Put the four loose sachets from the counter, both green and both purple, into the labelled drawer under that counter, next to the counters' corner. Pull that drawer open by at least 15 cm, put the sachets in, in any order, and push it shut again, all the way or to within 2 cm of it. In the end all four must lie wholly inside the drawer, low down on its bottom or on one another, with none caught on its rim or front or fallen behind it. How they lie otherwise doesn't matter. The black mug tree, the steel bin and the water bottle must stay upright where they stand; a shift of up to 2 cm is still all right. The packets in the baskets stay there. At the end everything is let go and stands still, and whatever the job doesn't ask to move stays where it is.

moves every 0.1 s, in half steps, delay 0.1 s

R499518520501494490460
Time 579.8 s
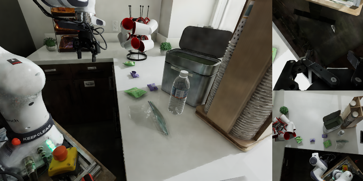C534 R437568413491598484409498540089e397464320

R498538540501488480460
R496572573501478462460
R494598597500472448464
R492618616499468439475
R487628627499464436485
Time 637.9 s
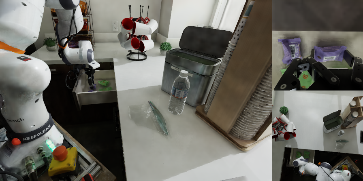C534 R416644476500600500483500598073e420494397

R498506509
R499504504
hold
hold
hold
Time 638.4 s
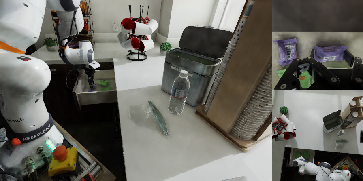C534 R416645478500600500483500599073e420495398

R500498497
R501498496
R501498496
R500498497
R500498497
R500498497
R500496497498500499516
R500494497498500499516
R500476497498500499516
R500456497500500500510
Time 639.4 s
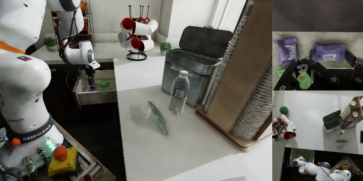C534 R416645478500600500483500599083e420494398

R500424497
R500398494
R495360491
R493334484
R475322471500498497500
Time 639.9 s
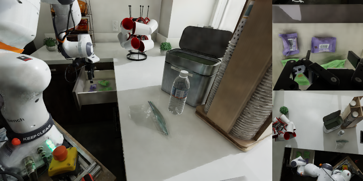C534 R417631481501600500484500599089e418488392

R459322458501496493500
R414372438503496471500
R375420421507500454500
R351474414510500438500
R348506414513500432500
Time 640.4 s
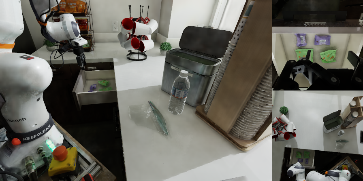C534 R408606478513599502484501599089e411475378

R394552437510500451500
R437586463508500472500
R491604489503500490500
R525610505
R538588517
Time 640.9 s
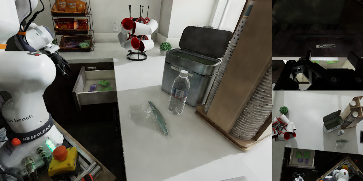C534 R386614464543590506484501599089e398477379

R537566521
R538540524503496505500
R540524523503496505500
R546514523503496505500
R550512521502496507500
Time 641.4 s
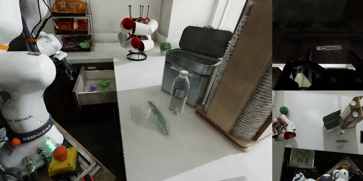C534 R395623466544590505485501599089e399481385

R576510522500494506500
R604510525500494506500
R632510527500494503500
R647510527
R653508526
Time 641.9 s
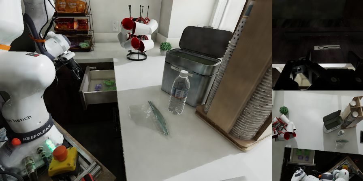C534 R407624469543590506485501599089e403481386

R650508524500494503500
R643508523499494504500
R637510524499494504500
R628510524500494503500
R623512525500494503500
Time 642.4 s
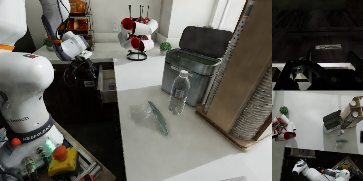C534 R433623473543590506486501599089e411482386

R603512524500494503500
R587514521500494503500
R568514518500494503500
R555514518500492503500
R548514517500492503500
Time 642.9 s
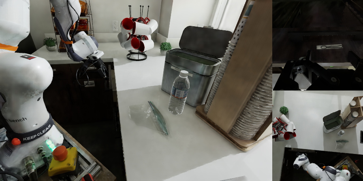C534 R451623475543590505487501599089e416483388

R546514517500492503500
R535514514502492504500
R525514513502494504500
R517514511502494504500
R512514510500494503500
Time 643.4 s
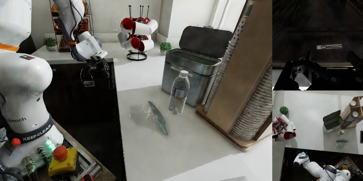C534 R456623476543590505486501599089e418484388

R509514511499492504500
R509514511499492504500
R508512509502494504500
R506510508
R503506505
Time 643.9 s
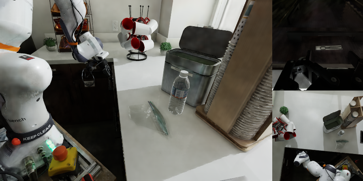C534 R457624477542590507484501599089e419485389

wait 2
R497498500
R497496500
R496496499
R496496499
R496496499
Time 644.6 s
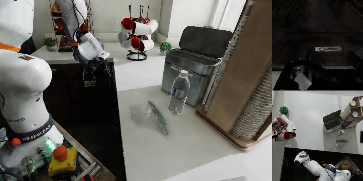C534 R458625478541591507483500599089e420486390

R497498497
R497498497
R497498497
R481484495
R465470492
R442448485
R426430477
R420426467
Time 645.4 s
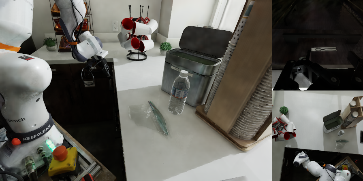C534 R454622480541591509481499598089e419484388

R421426460496506499500
R434440457494506500500
R445454459496506502500
R464472462496506502500
R479486466496506502500
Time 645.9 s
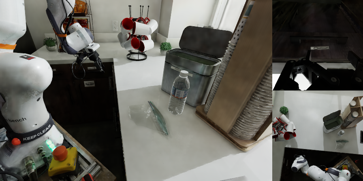C534 R442611479542590510480499598089e415478382

R487494468496506502500
R489498473496506502500
R488498474496506502500
R489496475496506502500
R491496479
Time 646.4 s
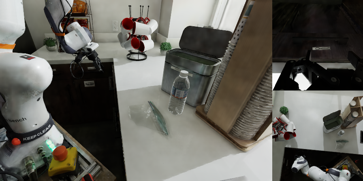C534 R441610477542591508482499598089e414477380

R493494486
R499496492
R503498497
hold
hold
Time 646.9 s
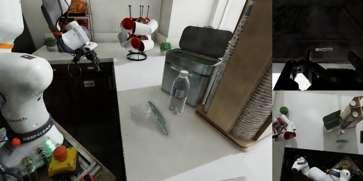C534 R440610474541591507483500599089e413476379

hold
R499502504
R499502504
R499502504
R500502503
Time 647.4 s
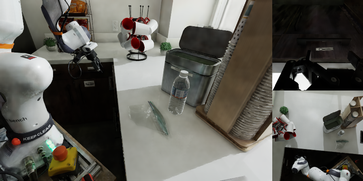C534 R440610474542591507483500599089e413476379

hold
hold
hold
hold
hold
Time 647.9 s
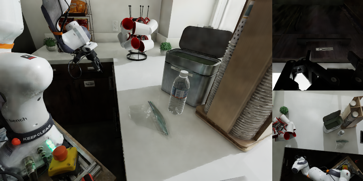C534 R440610474542591507483500599089e413476379

hold
hold
hold
hold
hold
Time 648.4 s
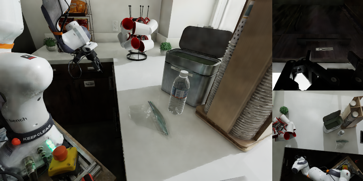C534 R440610474542591507483501599089e413476379

done
